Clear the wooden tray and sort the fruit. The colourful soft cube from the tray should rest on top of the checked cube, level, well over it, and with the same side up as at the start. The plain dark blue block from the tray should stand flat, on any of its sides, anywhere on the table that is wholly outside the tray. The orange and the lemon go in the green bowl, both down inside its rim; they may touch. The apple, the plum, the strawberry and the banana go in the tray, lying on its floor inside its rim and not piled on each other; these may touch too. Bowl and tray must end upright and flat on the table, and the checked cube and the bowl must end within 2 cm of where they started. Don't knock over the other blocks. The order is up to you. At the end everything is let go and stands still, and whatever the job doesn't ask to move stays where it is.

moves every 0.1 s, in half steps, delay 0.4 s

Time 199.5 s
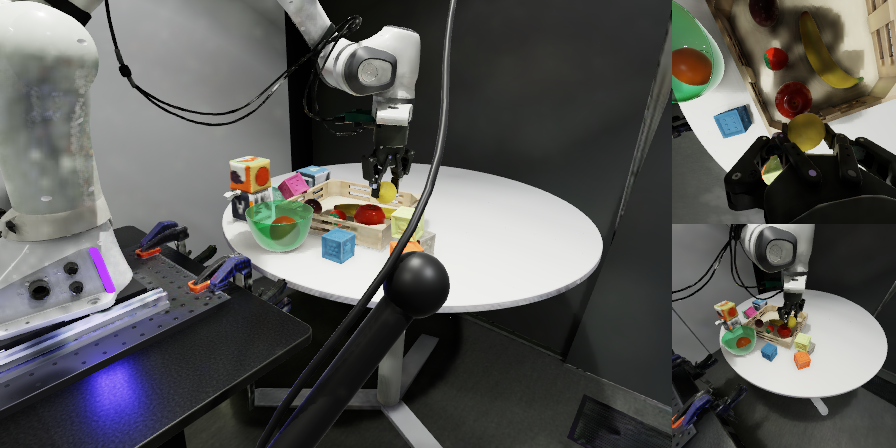C523 R526585489495600503580502560052e443452441

R431480491504496496490
R429478491504496496490
R419478492504494498490
R437480495504496498490
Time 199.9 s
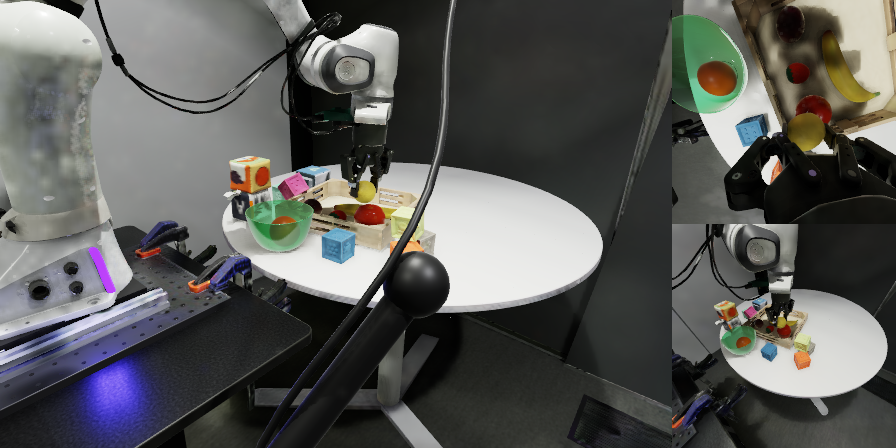C523 R513584488494600504578503562052e437446439

R436478497504496498490
R432478497506496496490
R422478498506496498490
R438478501506498496490
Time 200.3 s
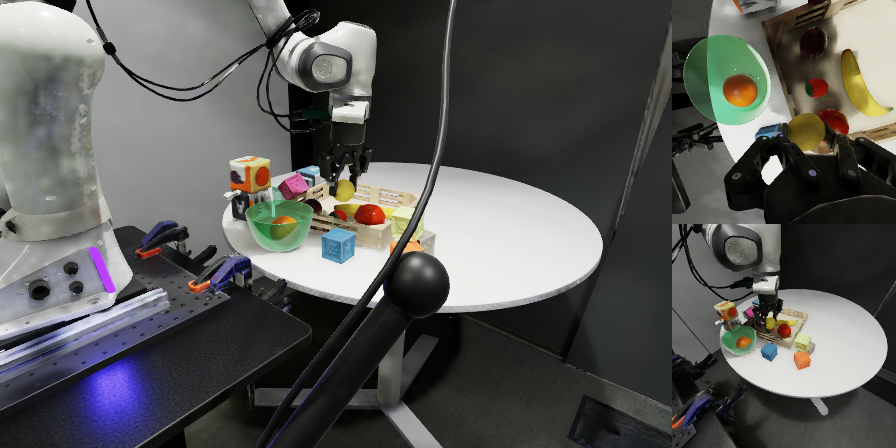C523 R501583487492600504576503565052e432441435

R436476501506498498490
R434476501506500498490
R424476502506500498490
R440478504506502498490
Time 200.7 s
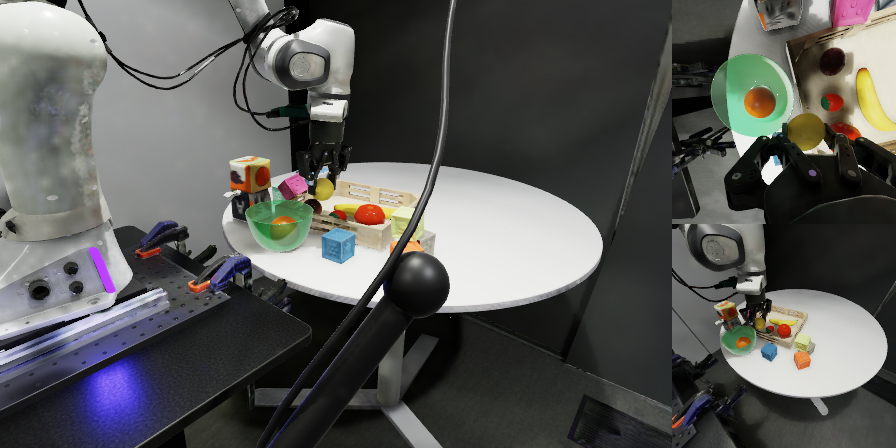C523 R489582486491599505573503568052e427436431

R436488505506502498490
R434500505508502497490
R426508505508500499490
R446506506506500498490
